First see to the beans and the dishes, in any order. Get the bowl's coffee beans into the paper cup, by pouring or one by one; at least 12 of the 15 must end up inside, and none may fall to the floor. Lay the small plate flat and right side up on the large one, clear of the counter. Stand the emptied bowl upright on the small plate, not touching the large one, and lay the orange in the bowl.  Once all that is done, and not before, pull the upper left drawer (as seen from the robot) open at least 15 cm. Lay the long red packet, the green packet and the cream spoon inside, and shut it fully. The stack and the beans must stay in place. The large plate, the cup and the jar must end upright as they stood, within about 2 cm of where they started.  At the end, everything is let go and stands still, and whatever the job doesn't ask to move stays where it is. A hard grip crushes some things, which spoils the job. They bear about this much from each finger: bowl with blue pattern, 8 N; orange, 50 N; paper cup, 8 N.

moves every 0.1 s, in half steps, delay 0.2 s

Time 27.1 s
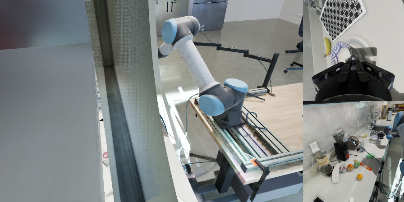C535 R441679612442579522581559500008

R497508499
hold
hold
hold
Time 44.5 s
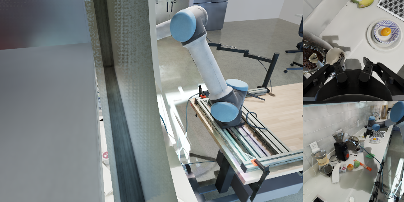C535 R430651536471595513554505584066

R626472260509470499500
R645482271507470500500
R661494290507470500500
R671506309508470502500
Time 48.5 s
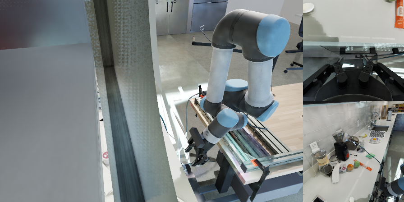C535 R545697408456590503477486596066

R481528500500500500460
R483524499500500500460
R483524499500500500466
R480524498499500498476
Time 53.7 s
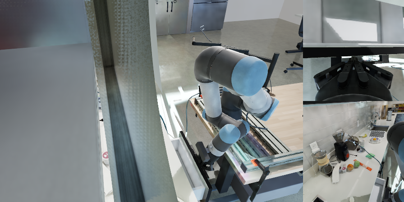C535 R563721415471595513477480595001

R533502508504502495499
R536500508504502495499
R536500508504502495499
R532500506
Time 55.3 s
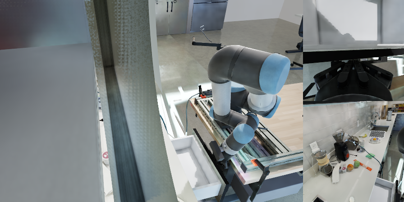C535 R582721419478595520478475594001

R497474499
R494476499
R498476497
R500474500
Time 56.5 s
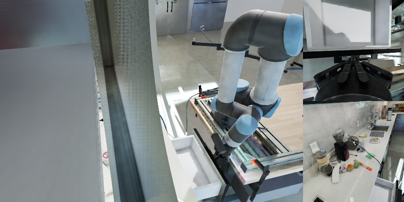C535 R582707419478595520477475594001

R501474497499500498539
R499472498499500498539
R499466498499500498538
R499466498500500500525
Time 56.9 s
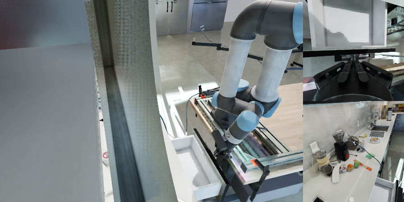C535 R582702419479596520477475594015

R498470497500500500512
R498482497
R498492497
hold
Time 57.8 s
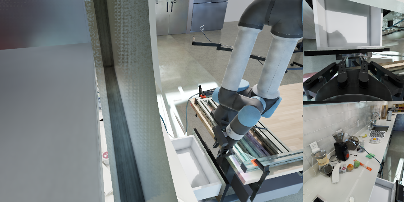C535 R581697418480596520479476595040

R413480382485538498500
R396472367482546494500
R387464358482550494500
R382454354481554493500
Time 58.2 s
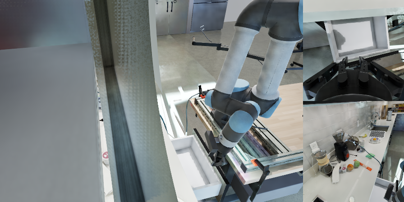C535 R566693398485598515500485599040

R379446358481554493500
R383442368483552492500
R390440382485550491500
R404444397488544491500
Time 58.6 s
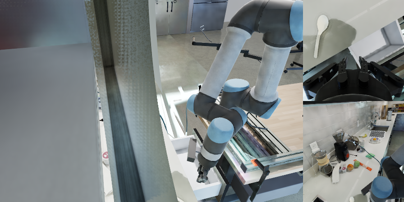C535 R544684372493600507533495594040

R418450417489538493500
R439460439492528495500
R462474465495518496500
R483490484498508497500
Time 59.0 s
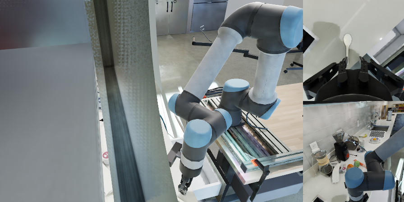C535 R530675357498600501553500585040

R495500496
hold
hold
hold
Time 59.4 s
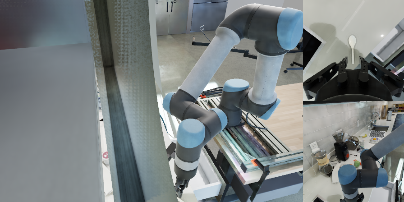C535 R527673354500600500557500582040

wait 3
R496534498
R493594497500504500500
R494620499
R498580501
R501526502
hold
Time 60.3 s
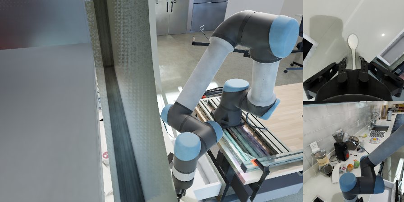C535 R526687353500600500559500581040

hold
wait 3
R500500500500500500460
R500498500500500500460
R500498500500500500461
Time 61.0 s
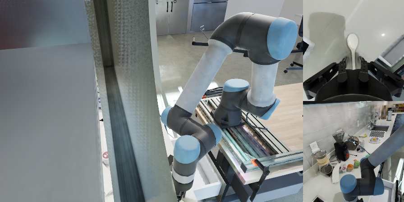C535 R526689353500600500559500581038

R500500500500500500477
R500494500500500500491
R500488500500500500491
R500476500500500500491
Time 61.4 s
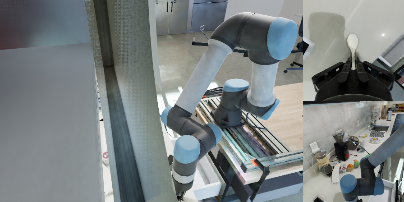C535 R526689353500600500559500581009

R499468498
R499464498
R499474498
R498486497
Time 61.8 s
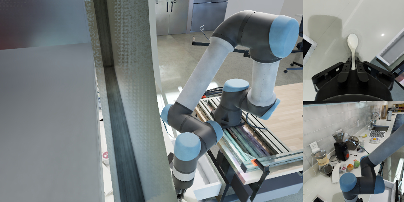C535 R526685354501600500559499581009

R496494498
R496494498
R499496498
R499496498
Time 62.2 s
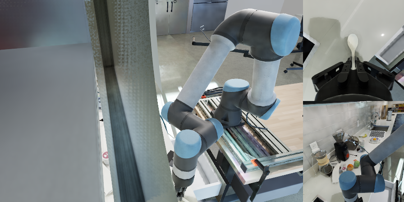C535 R526683354500600500559500581009

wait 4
R506498510
R521498541499496503491
R544498586499492503491
R568500625499486503491
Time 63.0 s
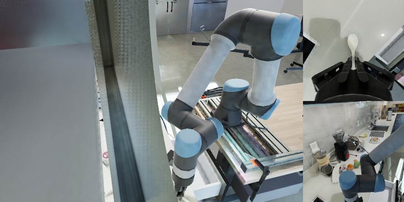C535 R527683356500600500559500581009

R590504649499484503491
R607510657499482506491
R614516653500484507491
R609520635500486504491
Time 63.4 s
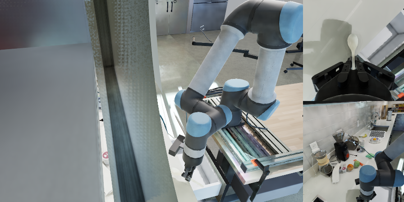C535 R542683380498600499551502586009

R591522606502488503491
R561516568501492502491
R529510532
R508504509
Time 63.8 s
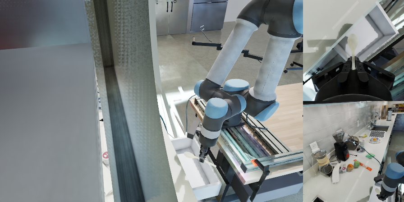C535 R559686400495600499543503590009

hold
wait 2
R498506501
R491522496
R483544492499500503491
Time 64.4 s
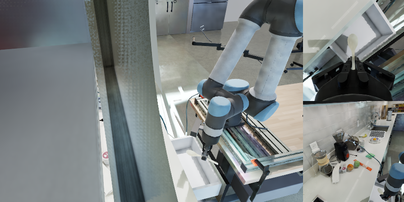C535 R560687401495600499543503590009

R475566487
R474584488
R475598490499500503491
R481606493
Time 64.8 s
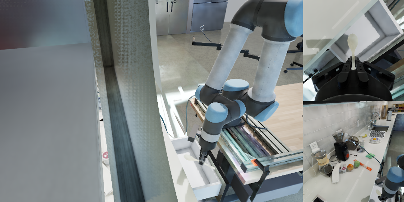C535 R556697399494600498543504590009

R490608499
R499606506499500503491
R504598510
R509584511
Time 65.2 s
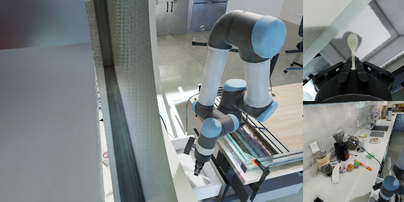C535 R554716399492600498543506590009

R511564510501500502491
R508540509
R503518505
R501504502
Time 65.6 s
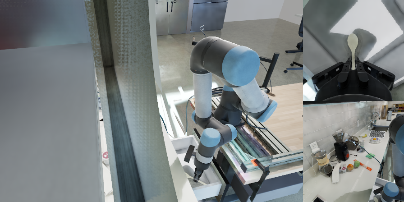C535 R556729400490599497543507590009

hold
hold
hold
R500500500500500500539
R500500500500500500539
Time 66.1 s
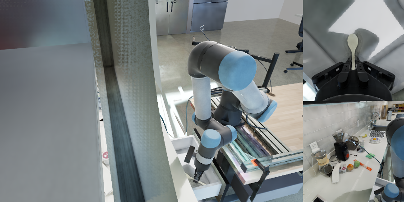C535 R556729401490599498543506590009

R500500500500500500539
R500500500500500500527
R496490498500500500515
R495478496
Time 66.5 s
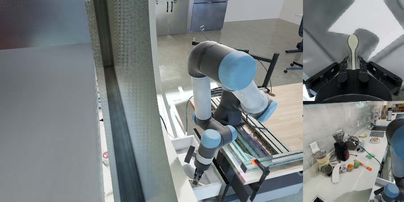C535 R556729401490599498543506590046

R492468495
R494472494
R496482498
R499494498
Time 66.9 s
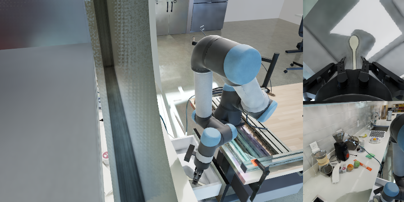C535 R555725400490599498543506590048

hold
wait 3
R496492500
R485476507502498499500
R473452514502494499500
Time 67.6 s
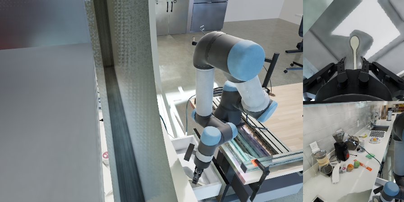C535 R555724400490599498543506590048

R463430523503492498500
R461410531502490499500
R463400539503490498500
R470396547501490497500
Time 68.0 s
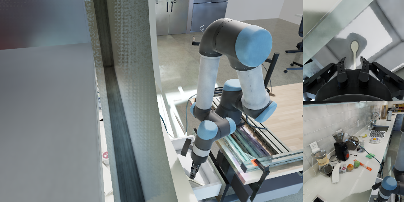C535 R549713403492600499539504592048

R479400550502490496500
R491408550501490497500
R500422545502490499500
R504440537502492499500
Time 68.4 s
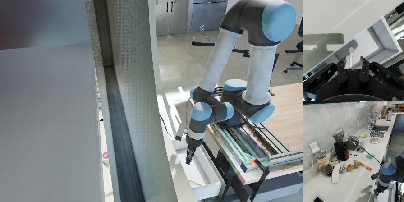C535 R545695412494600500533502594048

R505464523
R505484511
R501496502
hold
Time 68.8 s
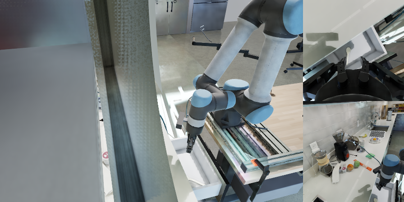C535 R546687417494600501530501595048

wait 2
R486498504
R445492510499494498500
R388484524501488497500
R339476543501482494500
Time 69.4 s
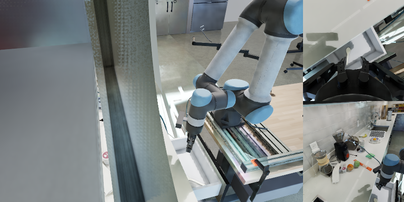C535 R543686418494600501529501596048

R310470568501480494500
R298470592501480494500
R307472610500480496500
R332478616499482494500
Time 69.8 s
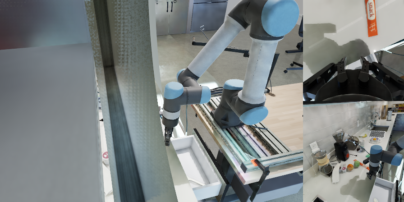C535 R511681429497600501517500598048

R369482604500484496500
R418490572500490496500
R464496534
R492500510
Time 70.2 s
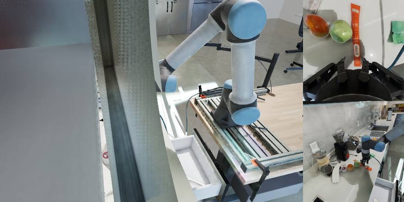C535 R485677447500600501507499600048

hold
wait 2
R497528499
R493576500
R496594500
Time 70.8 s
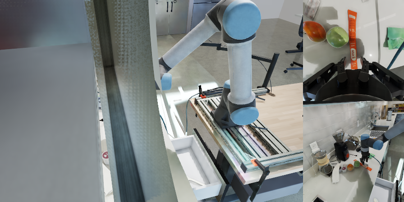C535 R484678448501600500507500600048

R500562500
R502520499
hold
hold
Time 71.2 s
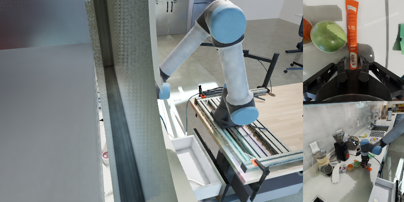C535 R483690448501600500507500600048

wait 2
R502500499498500501482
R502500499498500501482
R502500499500500500483
hold
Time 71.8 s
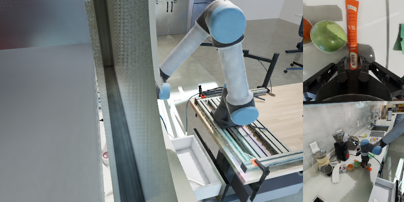C535 R483690448500600500507500600033

R499494498
R500488500
R503480508
R503476517
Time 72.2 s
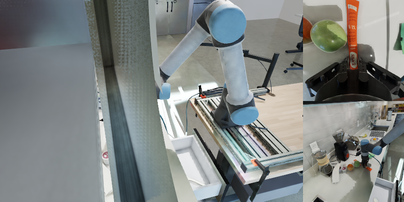C535 R483689448501600500507500600030

R504480518
R504480518
R505478520
R504480518
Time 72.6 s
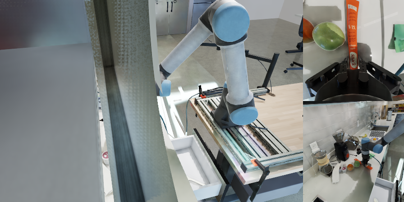C535 R484686451501600500507500600030

R502488511
R502496503
R501496502
R499496503
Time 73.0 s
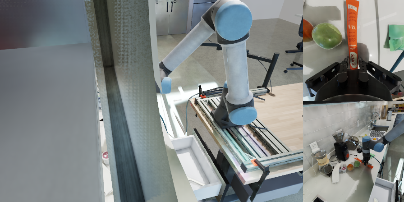C535 R485684453501600500507500600030

R499496503
R499496503
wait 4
R514494496501504502500
R551482480499516503500
R600470464500530504500
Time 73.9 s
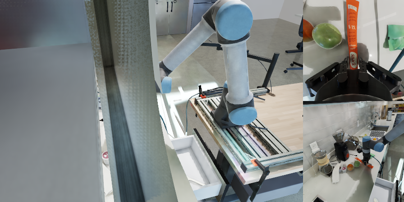C535 R485683453500600500508500600030

R638464453500542504500
R649470455500544504500
R634482462499540506500
R593494475500528504500
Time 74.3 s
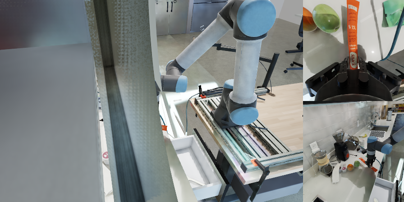C535 R507678446498600501530500595030

R545498486499514503500
R511500495
hold
hold
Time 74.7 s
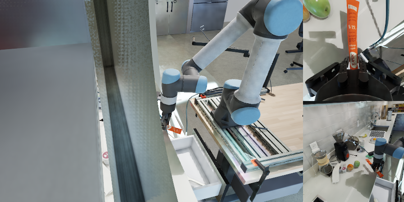C535 R518677443496600501541501591030

hold
R505504492
R518508480500506500500
R538516462500512500500
R556524446499520503500
R572530437498522504500
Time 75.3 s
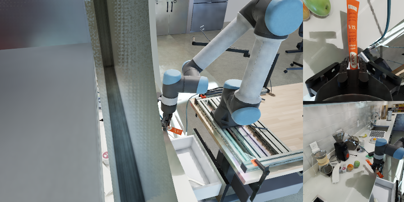C535 R521678440496600501544501590030

R586532433498526504500
R595532434497528502500
R601530440497530502500
R599528448498528504500
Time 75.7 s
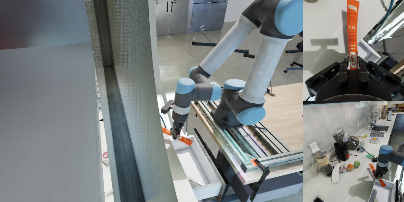C535 R536683428494600500558503582030

R594524458498526504500
R582520468497522502500
R565516479497518502500
R540510489498512501500
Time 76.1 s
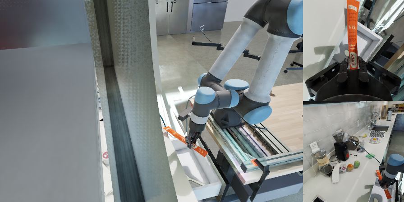C535 R553688420492600499570506571030

R518504496
R504500500
hold
hold
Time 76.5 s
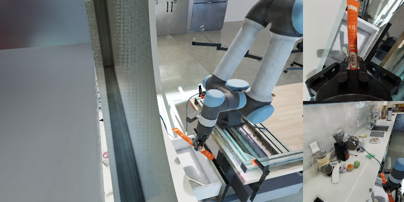C535 R558689419491600499574507567030

hold
R499506494
R495524480498508501500
R491544463497516502500
R489562452497522502500
R495562454497520502500
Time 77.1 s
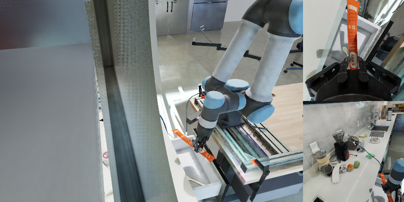C535 R557693416491600498577508563030

R498548466498514501500
R499522484498508501500
R498506497
hold
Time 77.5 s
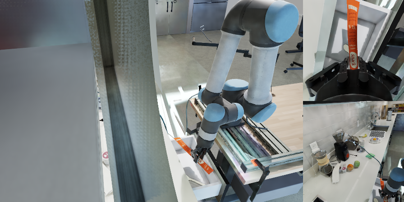C535 R557702409490599498583510556030

hold
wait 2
R496506498
R487522494
R479546492
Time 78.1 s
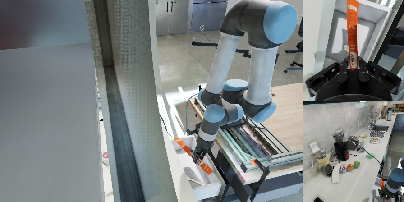C535 R557702409490599498583510555030

R471570492
R472584494
R477592493
R486588497
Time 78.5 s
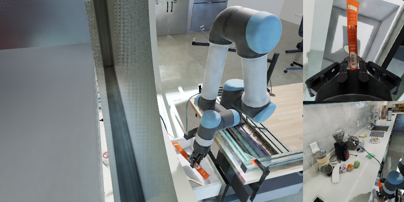C535 R552713408489599498583510555030

R493576500
R497550502
R498524501
R500506500
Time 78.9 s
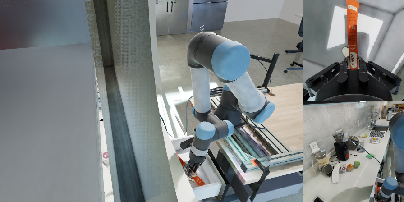C535 R550726408490599498583510555030

hold
hold
hold
R500500500500498500518
R500500500500500500518
